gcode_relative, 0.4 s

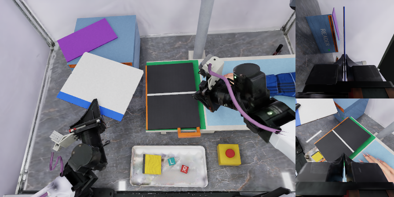R 310 -71 216, 51 73 -46, 80 -60 -7, 0. L 273 253 216, 92 39 4, -1 -7 100, 4. Camera -4 4 835, 43 11 -89, 6 -99 -10

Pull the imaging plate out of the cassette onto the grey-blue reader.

T1 G91 G1 X-7.1 Y-0.1 Z4.4 A7.4 B-7.2 C3.9 S0.0
T2 G91 G1 X-0.4 Y3.5 Z-32.9 A-3.7 B-0.1 C8.6 S0.0
